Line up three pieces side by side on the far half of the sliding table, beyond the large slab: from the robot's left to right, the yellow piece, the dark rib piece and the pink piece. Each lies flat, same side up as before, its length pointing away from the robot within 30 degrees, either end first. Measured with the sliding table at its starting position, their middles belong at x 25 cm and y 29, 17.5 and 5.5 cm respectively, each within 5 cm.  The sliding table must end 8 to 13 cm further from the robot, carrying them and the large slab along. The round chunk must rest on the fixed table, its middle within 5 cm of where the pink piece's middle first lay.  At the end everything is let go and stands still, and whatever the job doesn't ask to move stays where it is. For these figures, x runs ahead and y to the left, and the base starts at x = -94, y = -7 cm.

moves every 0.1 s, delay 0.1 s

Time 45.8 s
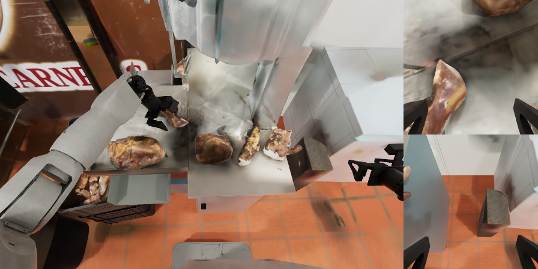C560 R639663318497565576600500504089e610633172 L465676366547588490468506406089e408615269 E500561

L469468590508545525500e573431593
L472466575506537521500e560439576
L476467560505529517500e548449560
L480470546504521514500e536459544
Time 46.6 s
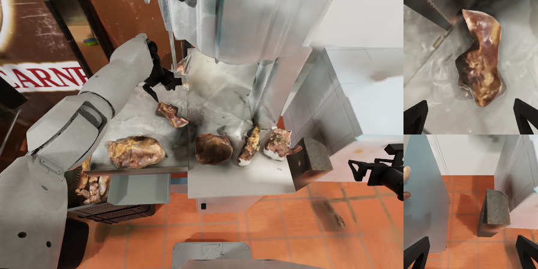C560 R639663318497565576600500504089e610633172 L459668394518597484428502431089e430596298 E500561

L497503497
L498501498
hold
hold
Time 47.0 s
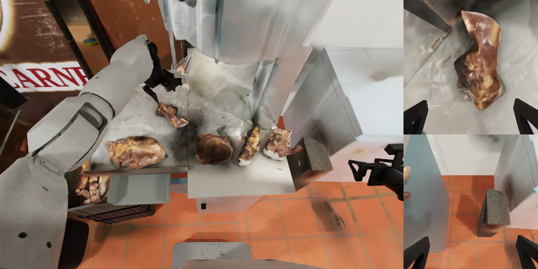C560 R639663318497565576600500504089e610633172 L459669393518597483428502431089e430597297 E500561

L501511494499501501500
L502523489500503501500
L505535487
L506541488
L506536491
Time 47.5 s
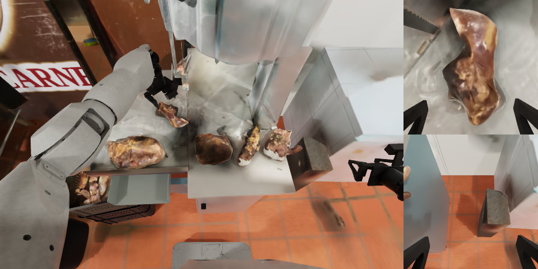C560 R639663318497565576600500504089e610633172 L458679390516597483427500432089e430600295 E500561

L510528494
L510519497
L509515497
L505507498499501500460
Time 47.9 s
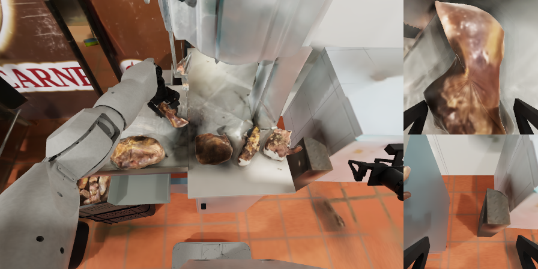C560 R639663318497565576600500504089e610633172 L459690388516597483427500432089e435603295 E500561

L503502499500500499460
L501499500500500500460
L501499499500500500460
L501499499500500500460
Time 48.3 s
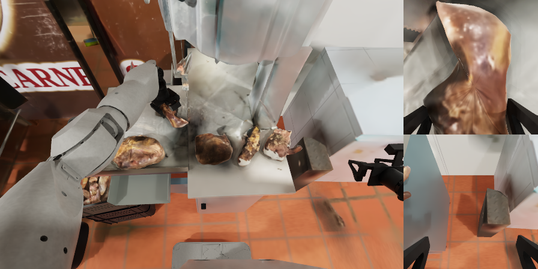C560 R639663318497565576600500504089e610633172 L460691388517597483427501432075e437603295 E500561

L501490499
L501480499
L500469501
L497460505
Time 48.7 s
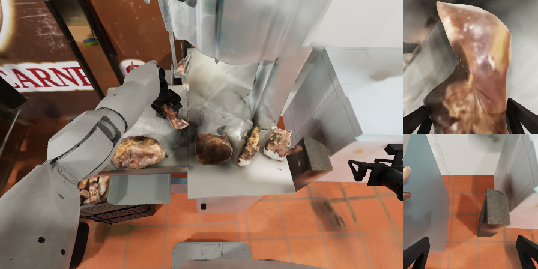C560 R639663318497565576600500504089e610633172 L461689385516597480426498433075e434604294 E500561

L491464508501493498490
L487474508500487497490e479488500
L490486505500491498490e487490501
L492491504
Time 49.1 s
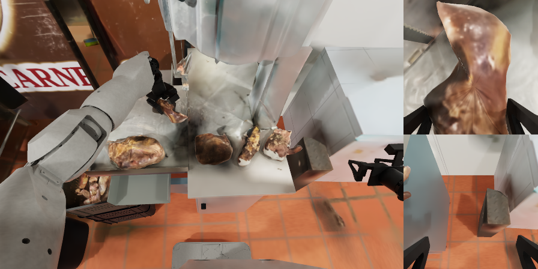C560 R639663318497565576600500504089e610633172 L458680385520596481433499426075e427602293 E500561

L500491505
L505491506
L507491505
L505491505
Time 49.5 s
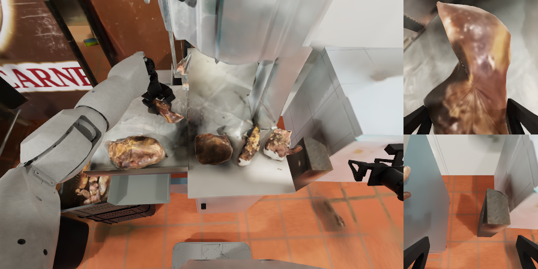C560 R639663318497565576600500504089e610633172 L455680385519596481435498424075e425601292 E500561

L503492505
L500495504
L500497502
hold
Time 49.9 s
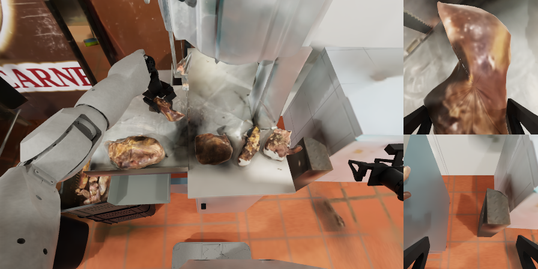C560 R639663318497565576600500504089e610633172 L456678387520596482435500424075e425601293 E500561

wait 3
L491499499499492499490
L483499500498483497490
L475502499497475496490
L463505498496470497490
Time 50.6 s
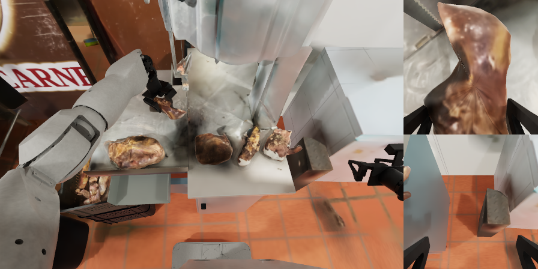C560 R639663318497565576600500504089e610633172 L455678387527595484447501415075e423601291 E500561

L463507498497468497490
L469506499498469496490
L477504500499470496490
L480502501499469497490
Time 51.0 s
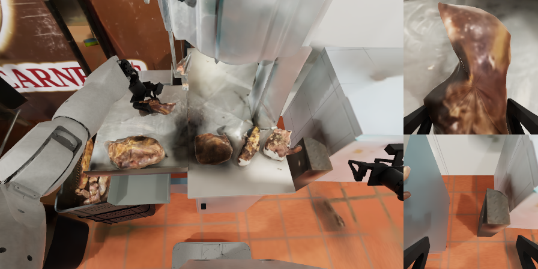C560 R639663318497565576600500504089e610633172 L442679388536593496491500400075e415604285 E500561

L482502501500469498490
L482503500500470498490
L483504499500470497490
L483504499500470497490
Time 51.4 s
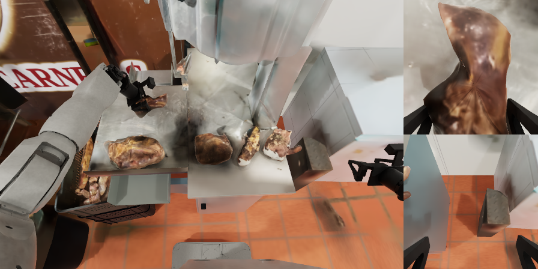C560 R639663318497565576600500504089e610633172 L436679391538592515537500407075e409609277 E500561

L482504500500469499490
L483504500500469499490
L486503500499471500490
L487503500497471501490
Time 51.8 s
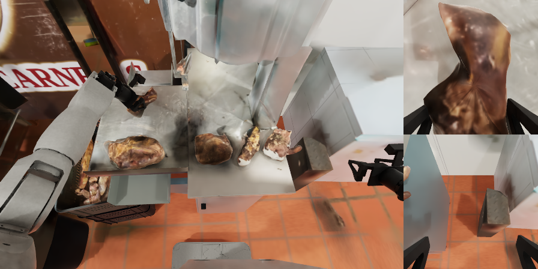C560 R639663318497565576600500504089e610632172 L425680393527591531575500434075e408614269 E500561

L493501502494471502490
L488506499495473500490
R501497499 L504496503495484500490
R501498500 L492495503494481501490e450431528
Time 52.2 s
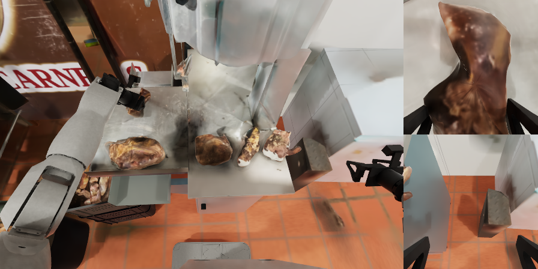C562 R639667311497565576600500503089e608635166 L428687390516593532592498460075e412620266 E500561

L463496508492471506490e458431533
L457508506493473506490e470442531
L462524500492477505490e484456527
L467531496493482504490e492468522
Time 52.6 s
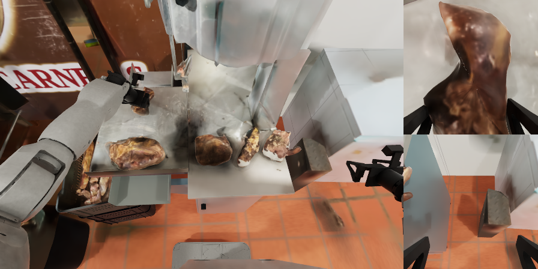C562 R639667311497565576600500503089e607635166 L428687393512594532596497471074e406610271 E500561

L471528497495487504490e498477518
L477512502499492503516e500486511
L485498506501497503516
L494502498500500501514
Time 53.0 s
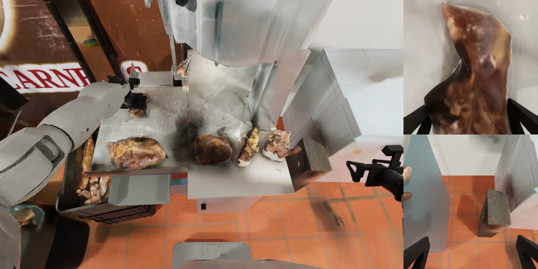C562 R639667311498565576600500503089e607635166 L423694393506596529599498484075e405603277 E500561

L498504496
L498504495
L499504495
L498502497
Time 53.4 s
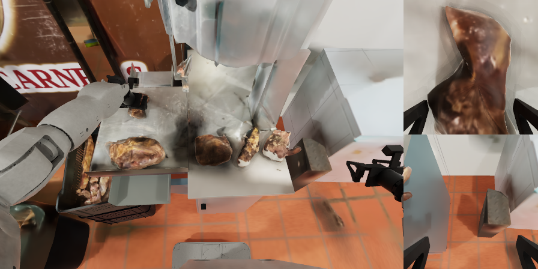C562 R639667311498565576600500503089e607635166 L422694394506595530599499484088e405603277 E500561

L498502497
L499500498
hold
hold
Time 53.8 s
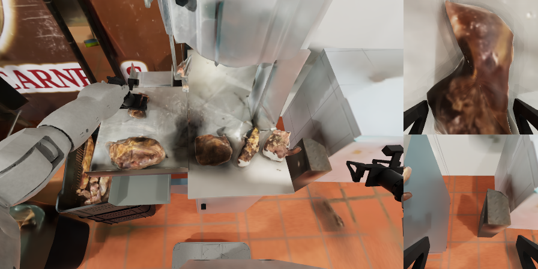C562 R639667311498565576600500503089e607635166 L422695393505596529599499484088e405603277 E500561

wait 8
R500498500
L500485498
L499472495
R500498500 L499464493
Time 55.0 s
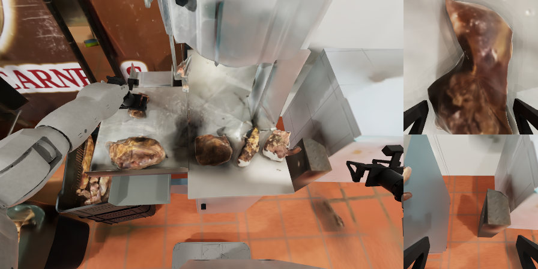C562 R639667311498565576600500503089e607635166 L422693392505596528599499484088e402602276 E500561

L498465491502499500500
L517474483508500499500e469490476
L535485473513502498500e467495468
L550496462516504497500
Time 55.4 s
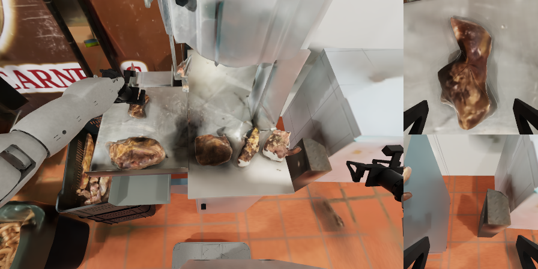C562 R639667311498565576600500503089e607635166 L426679389506593537599500485088e392600269 E500561

L552501459518503498500
L560503460516503497500
L562503462514504497500
L564501468511505497500
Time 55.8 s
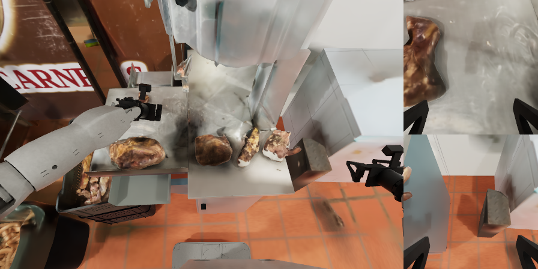C562 R639667311498565576600500503089e607635166 L447679374510580559598501481088e385604255 E500561

L565499472509505497500
L568498477507505497500e521525494
L571498478504506497500e526528497
L572501478502506497500
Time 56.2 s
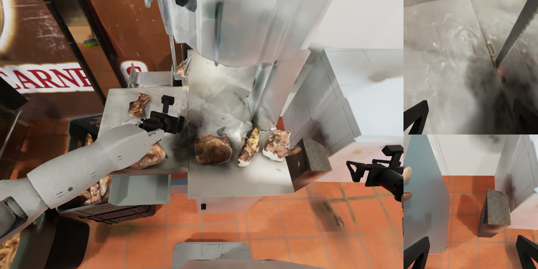C562 R639667311498565576600500503089e607635166 L471678365517572568597501475088e390612252 E500561

L572502478501506498500
L571498483500506499500
L572495486500506499500
L573494488499506499500e545525508
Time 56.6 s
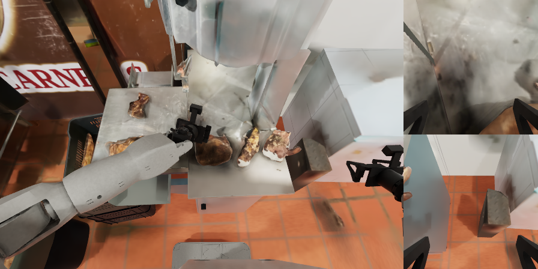C562 R639667311498565576600500503089e607635166 L498681356523571566594500467088e402621254 E500561

L573492490499506500500e550525508
L574492490498506500500
L574497485496506500500
L572497486496505501500
